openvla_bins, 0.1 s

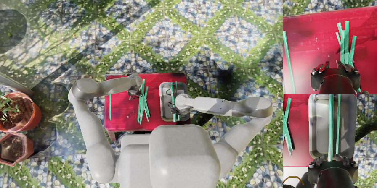R 236 130 1365, 1 30 95, 100 -6 1, 28. L -47 18 1452, 0 29 96, 100 5 -1, 23. Camera 1433, -1 -29 -96

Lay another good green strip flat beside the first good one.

128 128 128 128 128 128 82 133 130 128 128 128 129 69
